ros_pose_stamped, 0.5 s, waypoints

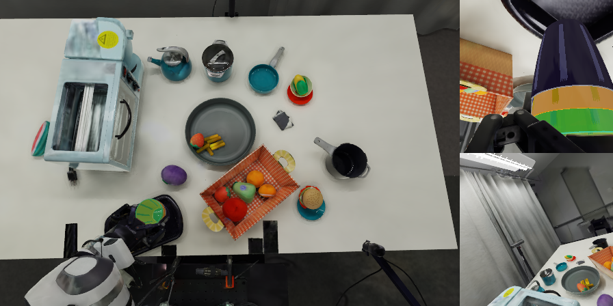R 378 113 133, 54 -44 -72, 51 85 -14, 79. Camera 387 -101 920, 20 -1 -98, 0 -100 1
pose: {position: {x: 0.3782, y: 0.1131, z: 0.1327}, orientation: {x: 0.224, y: 0.900, z: -0.160, w: 0.339}}
gripper: {position: 0.0786}

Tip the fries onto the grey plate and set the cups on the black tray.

pose: {position: {x: 0.3564, y: 0.1140, z: 0.0888}, orientation: {x: 0.319, y: 0.867, z: -0.132, w: 0.359}}
gripper: {position: 0.0388}
